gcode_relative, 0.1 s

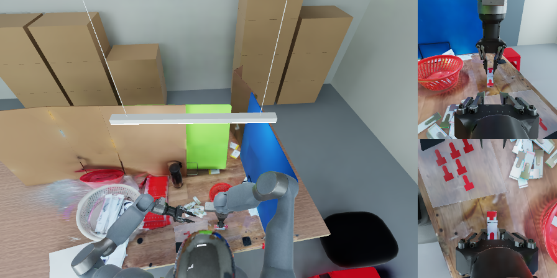R 398 -63 41, 0 -1 -100, 100 -9 0, 21. L 410 93 90, -8 -88 -47, -100 9 0, 33. Camera -73 -11 1296, 68 3 -73, 4 -100 0

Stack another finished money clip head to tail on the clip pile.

T1 G91 G1 X0.6 Y4.4 Z-2.9 A-0.2 B0.5 C0.0 S0.0
T2 G91 G1 X0.0 Y0.0 Z0.0 A0.0 B0.0 C0.0 S33.8
